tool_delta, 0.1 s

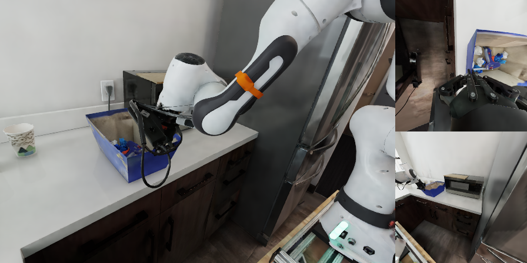R -95 360 564, -23 94 24, -66 -33 68, 5. Camera 496, 5 43 90, 99 -13 0

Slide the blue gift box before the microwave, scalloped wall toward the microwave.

R478489496500502494495
